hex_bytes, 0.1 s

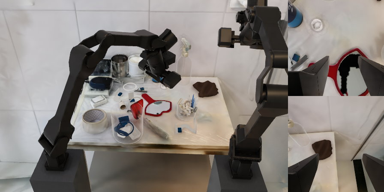R 345 449 913, 9 70 71, 99 0 -12, 61. L 74 641 968, 24 92 31, 67 7 -74, 41. Camera 741, 0 59 81, 100 0 0

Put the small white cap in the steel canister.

8008008008008008004A78BF7708DF8558A670987E
